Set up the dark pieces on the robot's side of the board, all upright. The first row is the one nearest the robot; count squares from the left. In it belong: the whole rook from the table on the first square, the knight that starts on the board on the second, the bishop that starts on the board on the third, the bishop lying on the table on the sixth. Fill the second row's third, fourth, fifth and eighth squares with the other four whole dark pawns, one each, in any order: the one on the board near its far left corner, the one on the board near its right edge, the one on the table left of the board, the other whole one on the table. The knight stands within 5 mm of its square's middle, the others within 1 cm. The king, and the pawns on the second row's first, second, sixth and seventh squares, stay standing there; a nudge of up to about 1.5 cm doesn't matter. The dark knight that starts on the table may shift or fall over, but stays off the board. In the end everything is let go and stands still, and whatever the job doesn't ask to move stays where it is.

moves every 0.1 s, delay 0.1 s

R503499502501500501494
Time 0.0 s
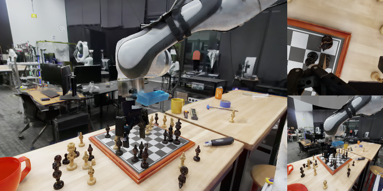C514 R494570370511598484444493418084e584458327

R506497504502500502494
R513494509506499504482
R519492513509499506487
R520492512509498506489
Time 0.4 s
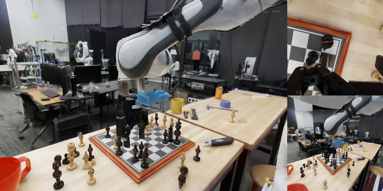C514 R495569372509599486444494418066e586458326

R522492511509498506489
R522493511509498506490
R521495511508498505490
R517497509506498504500
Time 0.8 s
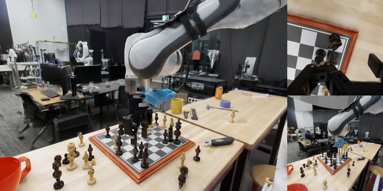C514 R498568374505600492445496417055e591457322

R515499508506498504500
R513502509506499504500
R514504510506499503500
R513504509505499503500
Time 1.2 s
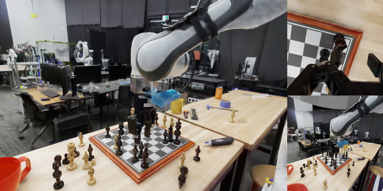C514 R501568375502600496445498417054e595458320

R511504508504498502500
R509504507504498502500
R508502506503499501500
R507501506503499501500
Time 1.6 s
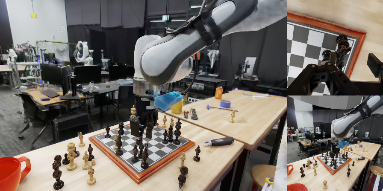C514 R502569376501600498445499416054e596458319

R506499506503499501500
R506499506503499501500
R506499506503499501500
R506499505503499501500
R506499504
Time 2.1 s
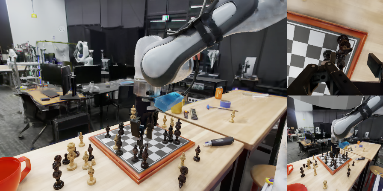C514 R503570376501600499446499416054e596458318

R504499502
R502499501
hold
hold
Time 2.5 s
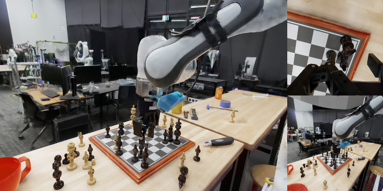C514 R504569377500600500446500416054e597458317

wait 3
R498504500
R497508500
R497519500
R497530500
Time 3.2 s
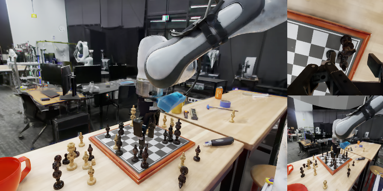C514 R504570377500600501446501416054e597458317

R497536501
R497538501
R497533501
R497528501
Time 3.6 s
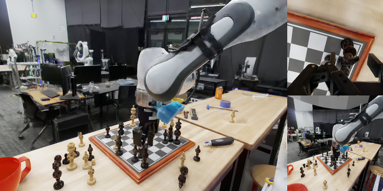C514 R504579377500600501447501415054e593458320

R497520501
R498514501
R498508500
R498505500
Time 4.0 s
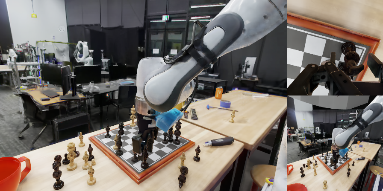C514 R504585377500600500447500415054e590457323

R498503500
R498502500
R499502501
R499502501
R499502501499501500460
R498502500499501500460
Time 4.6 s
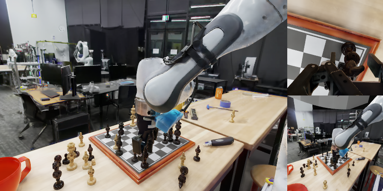C514 R504585377500600500447500415052e589458323

R498501500499501500460
R498500500500501500460
R498499500500501500467
R499500500500501500473
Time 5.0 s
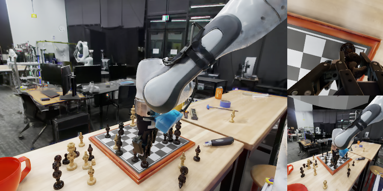C514 R503585377500600500447500415027e589458324

R499500500500501500473
R499500500500501500473
hold
hold
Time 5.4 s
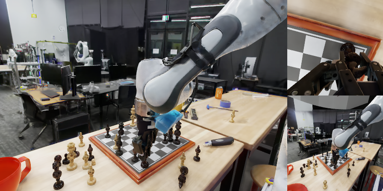C514 R503586377500600500446500416027e589458324

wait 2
R499496500
R499493500
R500484502500498500490
R502475504500497500490
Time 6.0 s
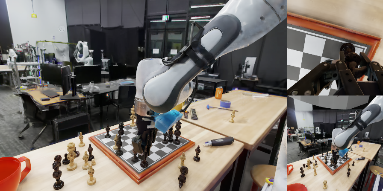C514 R503585377500600500446500416027e589458324

R508475512499495499490
R513478516499493499490
R514484515499493498490
R514495511499493498490
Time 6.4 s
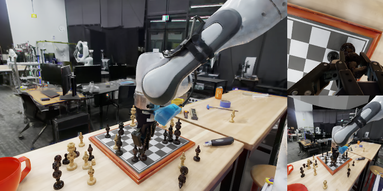C514 R502580381498600501447500415027e590457323

R512502507499494498490
R511506504498494498490
R509507503498495498490
R508508502499495498490
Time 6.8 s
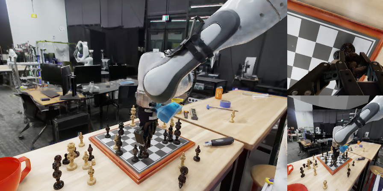C514 R504581384499600501450500413027e590457324

R507508502499496499490
R505508502500496500490
R504506502500496500490
R505506502500496500490
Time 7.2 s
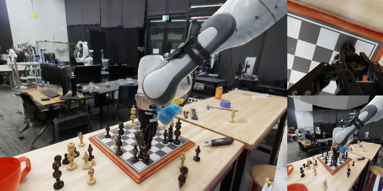C514 R504583384500600500451500413027e588458326

R505506502500497500490
R505504502500497500490
R505502502500497500490
R505501502500497500490
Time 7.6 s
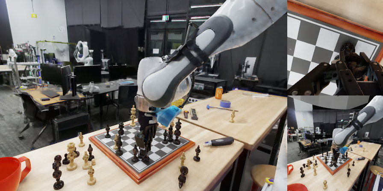C514 R505584384501600500451500413027e588458326

R505500502500497501490
R505500502501497501490
R505500501
R504500499
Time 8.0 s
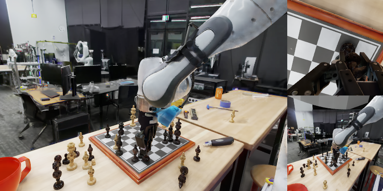C514 R505585385500600500453500412027e587458327

R504499498
R503498498
R502498499
R501497499
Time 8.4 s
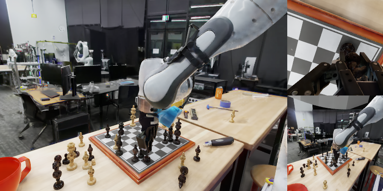C514 R506585385500600500454500411027e588458326

R501498499
hold
hold
hold
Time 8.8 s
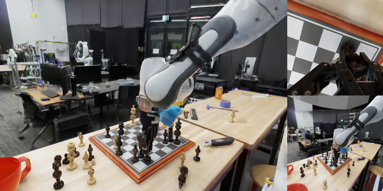C514 R506584384500600501454500411027e589458325

hold
hold
R499501499
R499502498
R499502498
R499502498
R499501498
R499501498
R498501498
R498501499
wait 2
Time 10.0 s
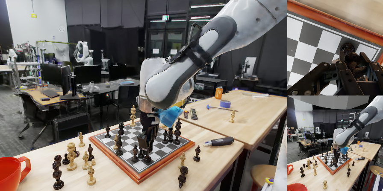C514 R506585384500600501454500411027e589458325

hold
R499500499499500500525
R499501499499500500525
R499501499499500500525
R499501499499500500518
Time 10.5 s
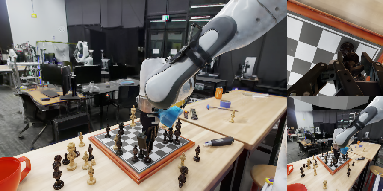C514 R506585384500600501454500411043e589458325

R499500499499500500509
hold
hold
hold
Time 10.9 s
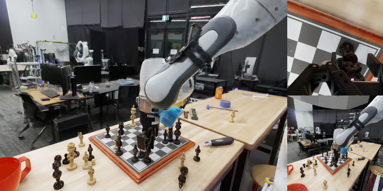C514 R506585384500600500454500411052e589458325

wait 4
R500495500
R500491500
R500479500
R501468500
R504457497501497498500
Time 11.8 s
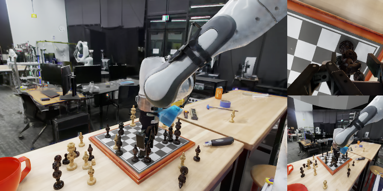C514 R505582384500600500454500411052e590458324

R507451495503493498500
R513458490507487496500
R518468486510481494500
R523481483512478492500
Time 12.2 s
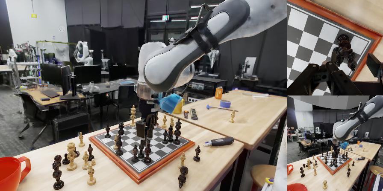C514 R505571382501600504463504407052e596458319

R526492481512477491500
R528499482512477490500
R528503484512477490500
R527504486512477489500
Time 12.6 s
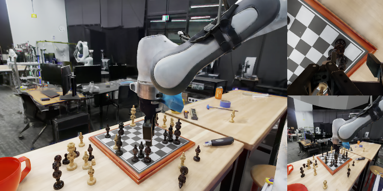C514 R508569377506599513484514402052e601458315

R526504487512477489500
R525504488512477488500
R524504489512477488500
R524504490511477487500
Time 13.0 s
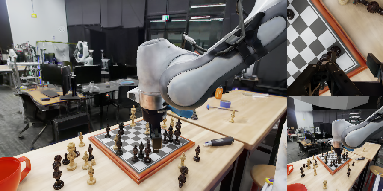C514 R512572373511596524509523403052e604459311

R523504491511477487500
R523504492511478486495
R522504492511478485495
R522505493511479484491
